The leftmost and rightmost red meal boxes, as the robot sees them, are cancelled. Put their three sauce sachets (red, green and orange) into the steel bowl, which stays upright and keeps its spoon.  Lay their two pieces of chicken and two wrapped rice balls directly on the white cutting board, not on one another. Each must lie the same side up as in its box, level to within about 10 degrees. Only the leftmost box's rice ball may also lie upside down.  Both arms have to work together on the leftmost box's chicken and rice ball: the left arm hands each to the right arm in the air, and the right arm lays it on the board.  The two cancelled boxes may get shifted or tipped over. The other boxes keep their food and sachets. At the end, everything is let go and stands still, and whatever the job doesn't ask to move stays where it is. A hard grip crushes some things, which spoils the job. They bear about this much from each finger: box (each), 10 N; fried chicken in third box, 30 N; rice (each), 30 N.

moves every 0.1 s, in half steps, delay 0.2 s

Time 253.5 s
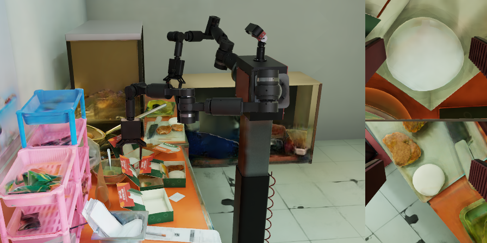C520 R484660807488597479415501553084e550571885 L435707667498600502599502514084e505608623

L500504500
L500504500
L500504500
L500504500
L501506502
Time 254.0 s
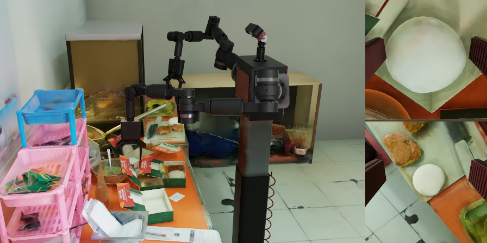C520 R484660807488597479415501553084e550571885 L435708667498600502599502514084e506609623

L501506502
L502506499
L502506499
L500506500
hold
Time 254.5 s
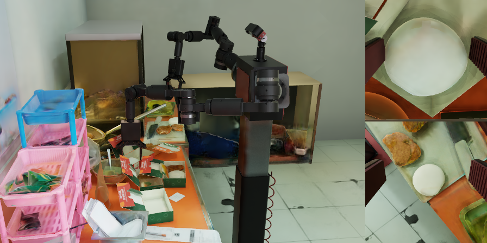C520 R484660807488597479415501553084e550571885 L435709667497600502599502514084e506610624

L500504500
L501504502
L501504502
L500506500
L502506499
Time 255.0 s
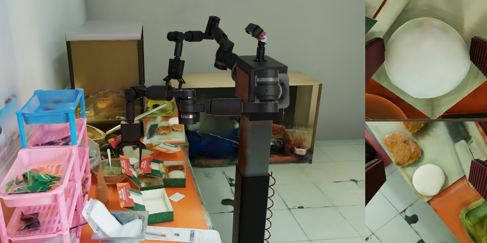C520 R484660807488597479415501553084e550571885 L435710667497600502599502514084e507610625

L500500500
L500500500
hold
hold
L500500500500500500495
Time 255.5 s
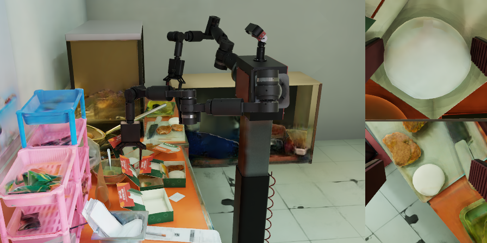C520 R484660807488597479415501553084e550571885 L435710667497600502599502514085e507611626

L500500500500500500495
L500500500500500500495
L500500500500500500494
L500502500500500500495
L500502500500500500495
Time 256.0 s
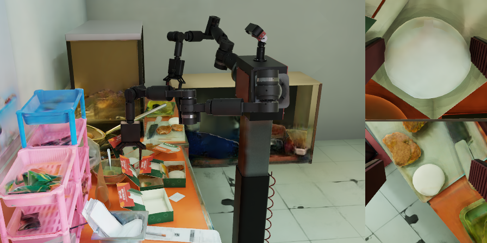C520 R484660807488597479415501553084e550571885 L435710667497600502599502514083e507611626

L502500499500500500507
L503500501
L500468500
L500436500
L497422499
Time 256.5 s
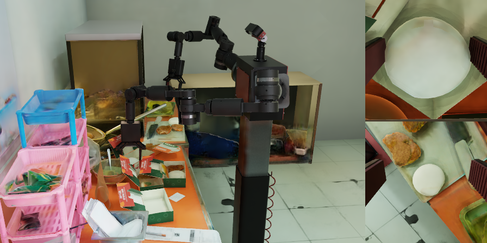C520 R484660807488597479415501553084e550571885 L436709667497600501599502514082e506608623

L494420499
L517420520507484503500
L540422541514470503500
L545422543517472504500
L543420544515470505500
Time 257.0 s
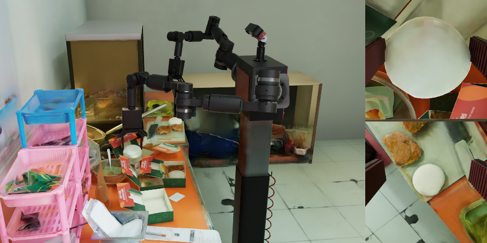C520 R484660807488597479415501553084e550571885 L440689672496600506596502526082e502599613

L547422546515470505500
L544422545517470504500
L525454525508484502500
L504484507
hold
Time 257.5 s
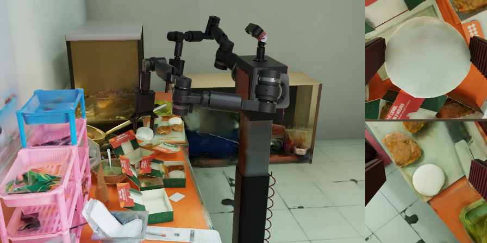C520 R484660807488597479415501553084e550571885 L451671683491598517586499551082e501592600

hold
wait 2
L506508525500504507500e501502509
L529524588498516523500e502506546
L572538670498532539500e510510588
L635542729507546545500e518512616
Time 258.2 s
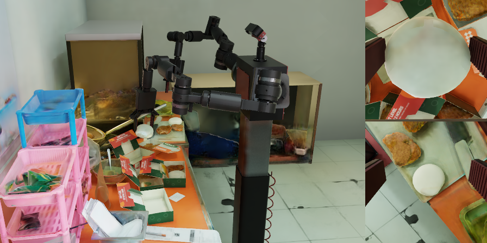C520 R484660807488597479415501553084e550571885 L451673689483597516587507549082e502591605

L696540741515558540500e527512620
L720536700519558526500e530512601
L672526622513540513500e523510568
L577512544503518505500e511504529
L515502509
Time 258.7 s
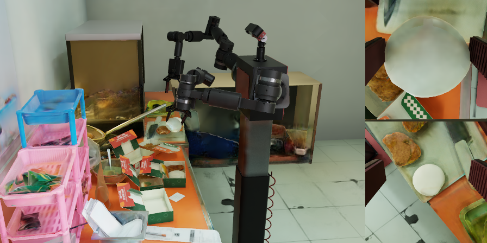C520 R484660807488597479415501553084e550571885 L496682741468586539595529513082e506594626

hold
hold
hold
L501514506501496494500e503498508
L506548522503482482500e513492529
L504578540507466472500e529484558
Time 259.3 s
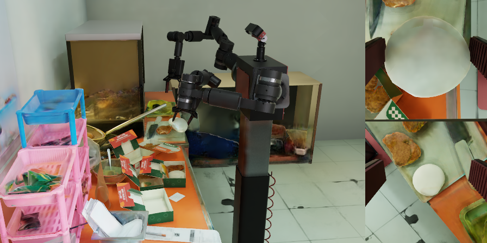C520 R484660807488597479415501553084e550571885 L497683742468586539595529513082e508594632

L488584557512456469500e538482573
L468564569518452475500e543484574
L453530572520456483500e542486564
L461510550515474491500e528492541
L485502521505490497500e512496516
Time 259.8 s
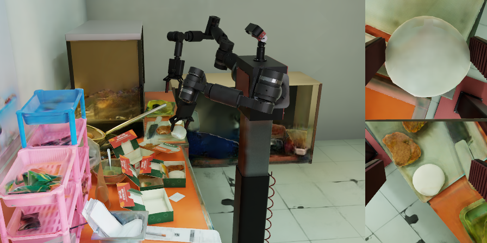C520 R484660807488597479415501553084e550571885 L490700758474588540585501552082e515591644

L495500503
hold
hold
hold
L502502499
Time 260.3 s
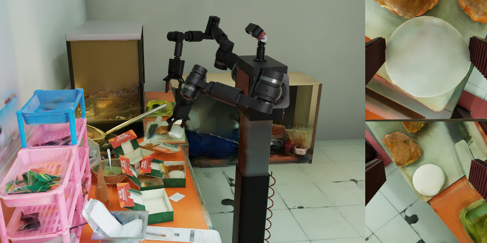C520 R484660807488597479415501553084e550571885 L489700760474587541584499555082e518590648

hold
L501504497
L501504497
L501506497
L501506497
L501506497
L501504497
L499504498
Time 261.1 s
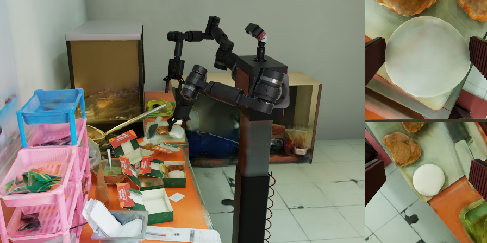C520 R484660807488597479415501553084e550571885 L490700760474587541584499555082e517590648

L500506500
L500506500
L500506500
L499506498
L501506497
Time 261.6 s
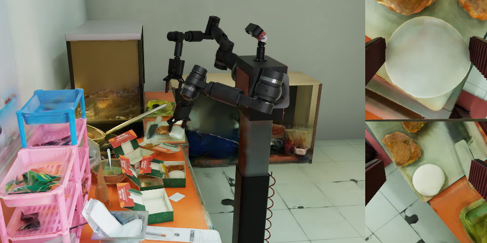C520 R484660807488597479415501553084e550571885 L490701760474587542584499555082e517590648

L502506499
L500506500
L499508498e494512494
L502508499e494512494
L503508498
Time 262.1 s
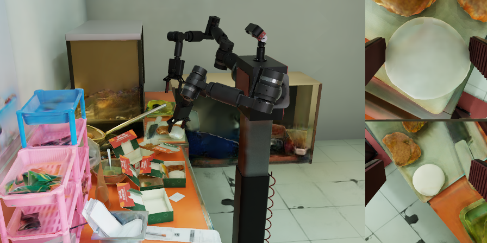C520 R484660807488597479415501553084e550571885 L489702760474587542584499554082e517592648

L502506499
L500506500
L502506499
L502508499
L502508499
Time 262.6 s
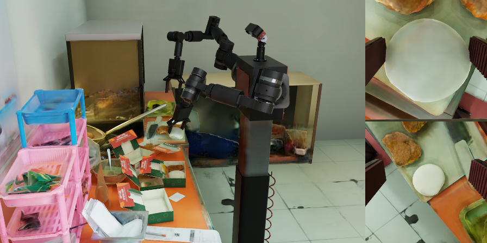C520 R484660807488597479415501553084e550571885 L489703760474587542584499555082e517593648

L502506499
L501506497
L501506497
L500508500
L500508500
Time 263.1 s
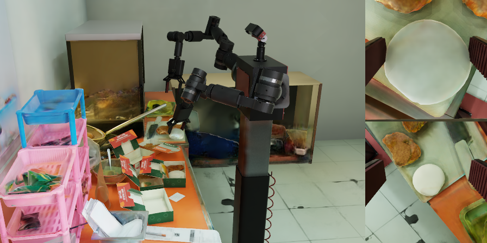C520 R484660807488597479415501553084e550571885 L489704760474587542584499554082e517594648

L502508499
L500500500
L500500500
hold
hold
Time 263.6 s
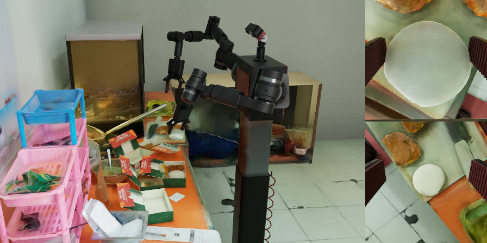C520 R484660807488597479415501553084e550571885 L489705761474587542584499554082e517594648

hold
L502502499500500500514
L500502500500500500505
hold
hold
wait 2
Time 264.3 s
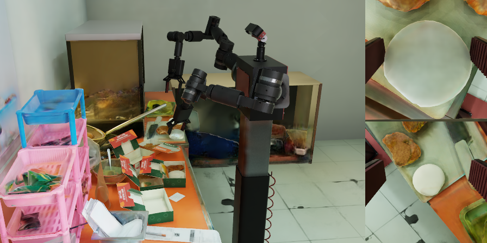C520 R484660807488597479415501553084e550571885 L489705760474587542584499554084e518595648

L498502504
L494508506
L496510509
L496510509
L494508513
L492504517
L492496517
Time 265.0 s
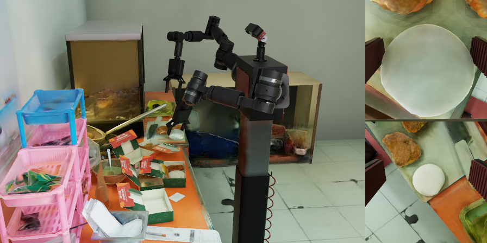C520 R484660807488597479415501553084e550571885 L488707763474587542584499554085e519597650

L492490514
L496478509
L499468503
L517444482
L536424464
